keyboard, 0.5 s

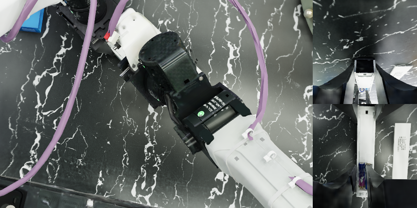R -20 721 151, -49 73 48, 70 1 71, 17. L -79 752 218, 9 99 -9, 72 0 70, 28. Camera 767, 0 99 13, 100 0 0

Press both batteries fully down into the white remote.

R> d3 f2 w1 x2 L> x10
